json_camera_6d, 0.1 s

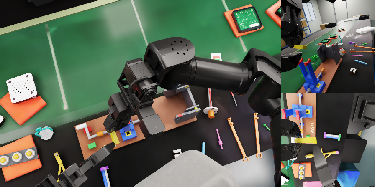R -83 108 890, -33 58 75, -83 21 -52, 11. L -91 157 874, 67 -49 56, -43 37 83, 26. Camera 1142, 0 -29 -96
{"right": {"position": [-0.083, 0.108, 0.890], "rotation": [0.456, 0.790, -0.411, -0.828, 0.206, -0.522], "gripper": 0.011}, "left": {"position": [-0.091, 0.157, 0.874], "rotation": [0.613, 0.789, -0.033, -0.426, 0.366, 0.827], "gripper": 0.026}}

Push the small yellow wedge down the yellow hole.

{"right": {"position": [-0.083, 0.108, 0.890], "rotation": [0.454, 0.790, -0.412, -0.829, 0.205, -0.520], "gripper": 0.000}, "left": {"position": [-0.088, 0.155, 0.878], "rotation": [0.611, 0.791, -0.032, -0.431, 0.366, 0.825], "gripper": 0.026}}
